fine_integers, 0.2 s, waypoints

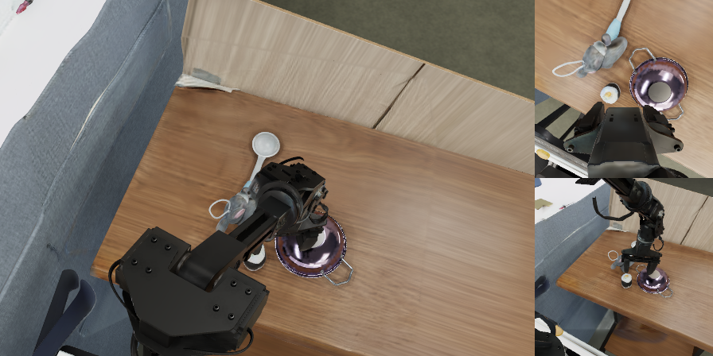R 294 -35 74, -10 13 -99, 46 -87 -16, 55. Camera 4 -121 894, 41 14 -90, 33 -94 0
29402,-3544,7400,-29014,-7189,947,5545

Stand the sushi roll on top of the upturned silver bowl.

28413,-712,6400,-30182,-7008,540,5600
